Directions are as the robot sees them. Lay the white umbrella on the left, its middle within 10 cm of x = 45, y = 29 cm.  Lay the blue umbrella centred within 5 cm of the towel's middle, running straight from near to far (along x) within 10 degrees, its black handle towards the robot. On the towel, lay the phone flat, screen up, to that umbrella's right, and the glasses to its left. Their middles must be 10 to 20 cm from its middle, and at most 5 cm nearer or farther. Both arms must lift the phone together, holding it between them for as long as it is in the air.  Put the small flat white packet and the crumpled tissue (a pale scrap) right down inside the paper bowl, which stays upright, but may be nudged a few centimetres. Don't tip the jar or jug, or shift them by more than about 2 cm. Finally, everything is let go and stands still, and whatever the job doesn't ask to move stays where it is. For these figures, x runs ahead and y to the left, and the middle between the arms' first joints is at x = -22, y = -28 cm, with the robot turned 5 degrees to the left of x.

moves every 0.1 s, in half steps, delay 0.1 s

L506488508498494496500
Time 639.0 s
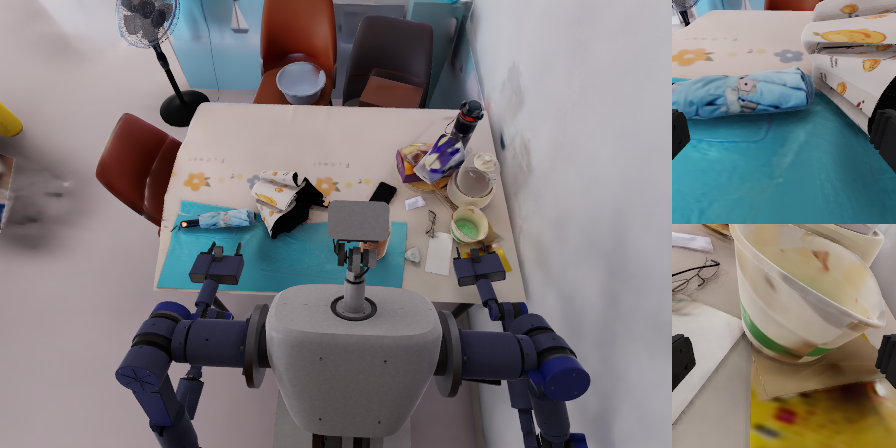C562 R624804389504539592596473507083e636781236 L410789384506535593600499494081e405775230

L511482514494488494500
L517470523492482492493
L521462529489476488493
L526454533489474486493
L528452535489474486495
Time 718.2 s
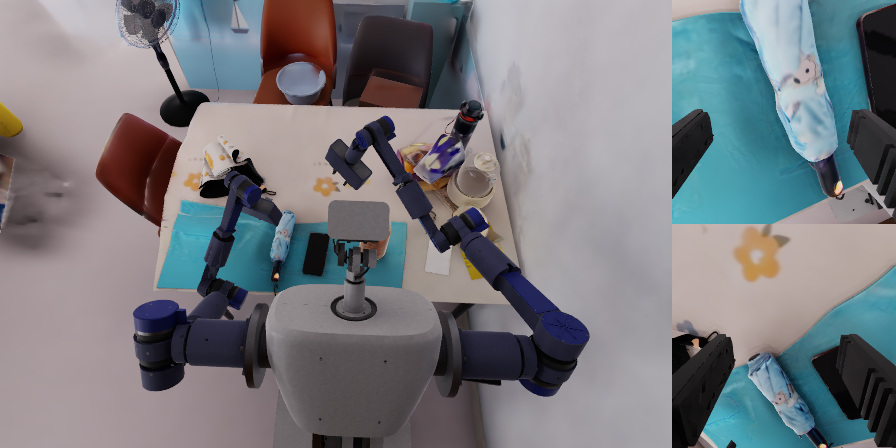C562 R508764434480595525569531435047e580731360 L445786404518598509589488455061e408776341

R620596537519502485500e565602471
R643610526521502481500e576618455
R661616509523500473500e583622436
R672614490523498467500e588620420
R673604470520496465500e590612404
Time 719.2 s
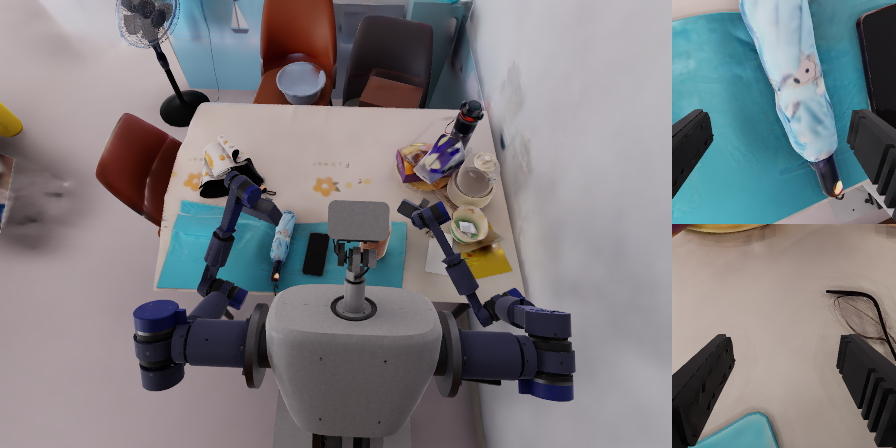C562 R585808426524576560587510452047e620782321 L445786404518598509589488455061e408776341

R560508449507494480500e541520434
R533504471503496488500e522510463
R512502489e509502488
hold
hold
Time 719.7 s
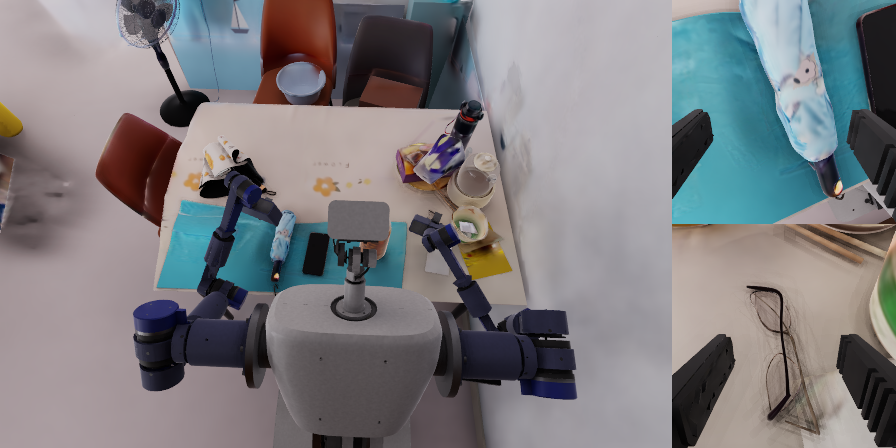C562 R596810417531570565590500457047e629786308 L445786404518598509589488455061e408776341

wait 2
R502512502500500500506
R502524504500500500506
R500528504
R500526504
R500526502
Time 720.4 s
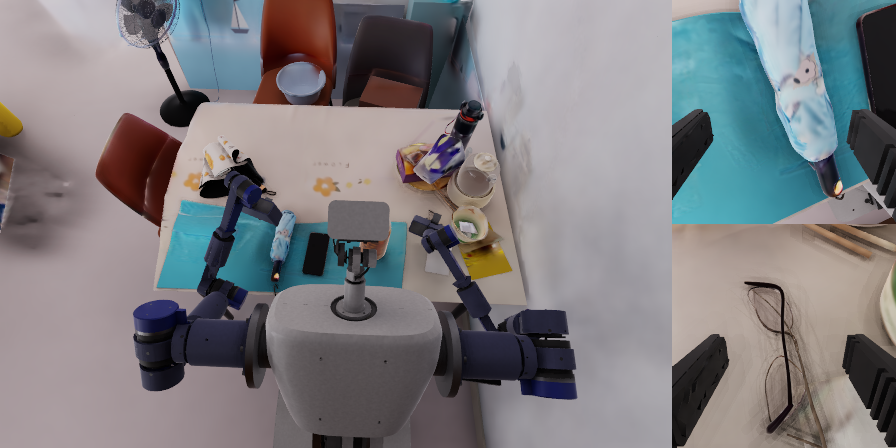C562 R597814418531569565590501457052e629787307 L445786404518598509589488455061e408776341

R500528500
R500528500
R500516500
R500504498500500500495
R498502500500500500495
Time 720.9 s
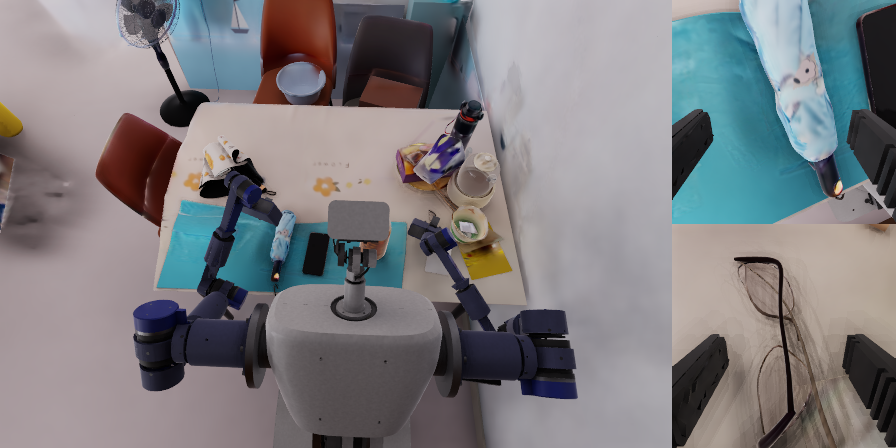C562 R597819418531569565590500457051e629787305 L445786404518598509589488455061e408776341

R500500500500500500491
R500500500500500500491
R500500500500500500491
R500500500500500500491
R500500500500500500491
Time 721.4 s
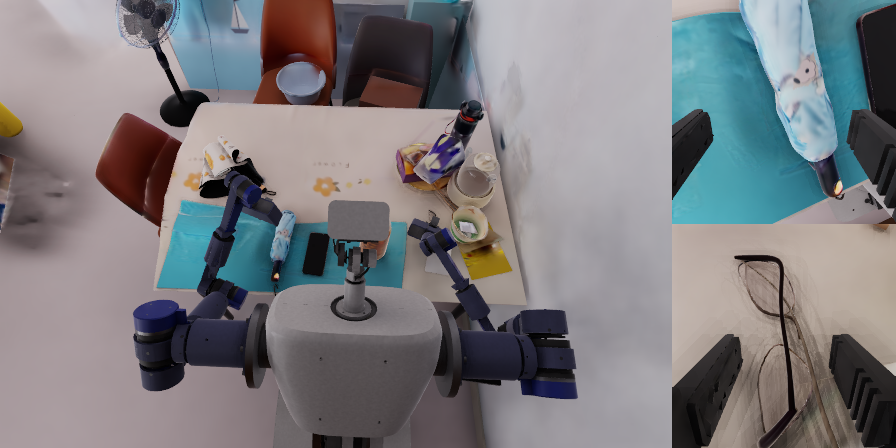C562 R597820418531569565590500457038e629787305 L445786404518598509589488455061e408776341

R500500500500500500491
R500500500500500500491
R500500500500500500491
R500500500500500500491
R500500500500500500495
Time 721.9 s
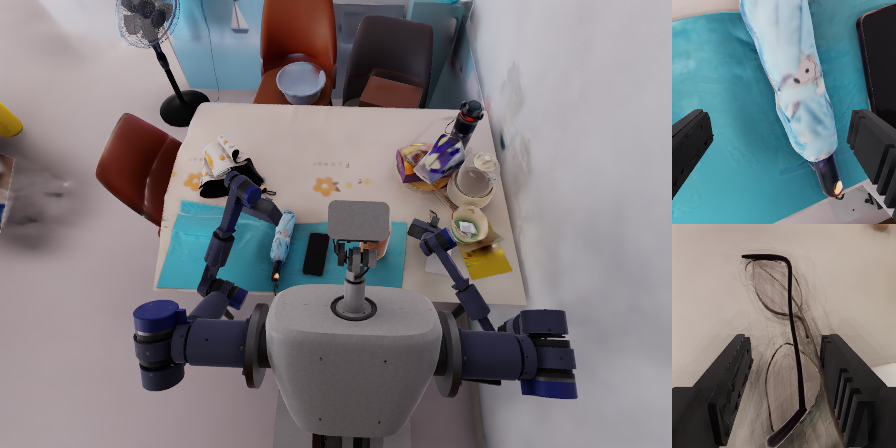C562 R597820418531569565590500457030e629787305 L445786404518598509589488455060e408776341

R500500500500500500495
R500472500500500500495
R500446500500500500506
R487426513500494500500
R477410525500488500500
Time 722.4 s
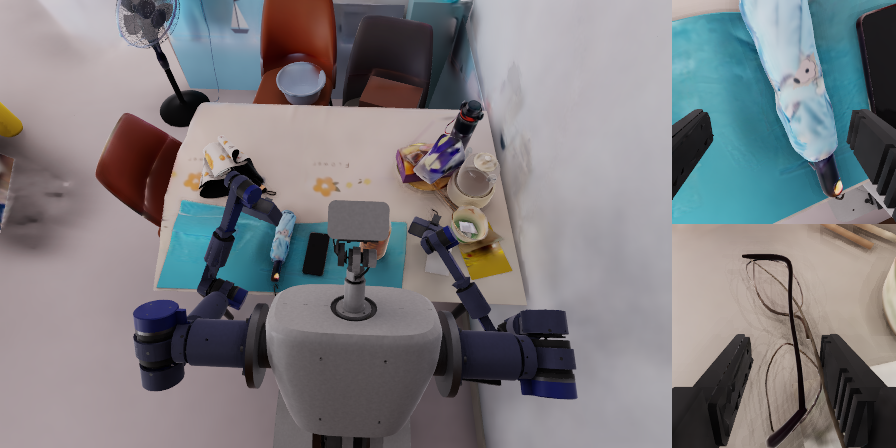C562 R596811419530570565591499459030e629785310 L445786404518598509589488455060e408776341

R464412542500480502500
R452420552500472502500
R450420554502470500500
R450418556502472500500
R452422554500474500500
